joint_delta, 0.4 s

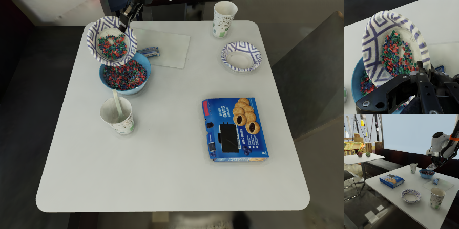R joints 24 31 -53 -132 -29 166 -60, 488 -335 160, 3 -56 -83, -90 34 -26, 7. Camera 1027 -247 580, -45 5 -89, 13 99 0

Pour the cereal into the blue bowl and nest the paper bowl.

R505496512522497434479501
